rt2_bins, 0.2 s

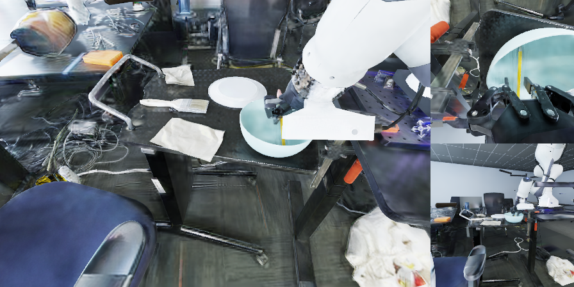R 320 48 49, 6 -49 -87, 99 11 1, 40. Camera 429 465 360, 10 -71 -70, -99 -14 0

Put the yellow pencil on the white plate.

0 128 128 128 128 128 128 138
